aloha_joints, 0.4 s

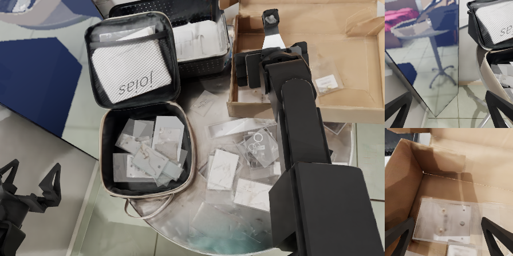R joints -68 18 79 -24 -75 8 31, 731 -237 138, 64 17 -75, 26 -97 1, 94. L joints -4 -5 2 104 4 1 -32, 443 239 117, 93 3 -38, 3 -100 -1, 99. Camera 378 -206 750, 28 16 -95, 14 -98 -13
[-0.068, -0.087, 0.029, 1.817, 0.076, 0.014, -0.565, 0.99, -1.192, 0.306, 1.380, -0.425, -1.307, 0.134, 0.539, 0.94]

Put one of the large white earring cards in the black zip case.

[-0.068, -0.087, 0.029, 1.817, 0.076, 0.014, -0.565, 0.99, -1.188, 0.297, 1.381, -0.428, -1.307, 0.124, 0.542, 0.94]
